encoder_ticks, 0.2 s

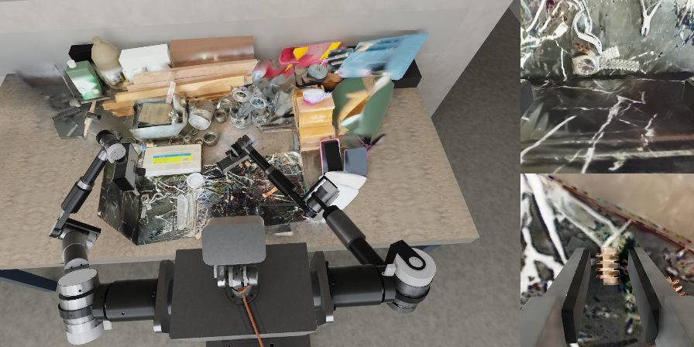R joints 158 -111 -132 -30 25 74 8, 642 65 19, 35 12 -93, 50 -86 7, 19. L joints -130 -58 124 -113 -56 124 37, 475 425 199, -2 1 -100, -100 -4 2, 82. Camera -119 -48 1272, 49 -1 -87, -6 -100 -2
3847,788,544,1710,2329,2891,2138,19,571,1385,3464,757,1409,3454,2464,82

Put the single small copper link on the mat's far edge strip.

3851,791,548,1697,2331,2910,2141,19,571,1385,3464,757,1409,3454,2464,82
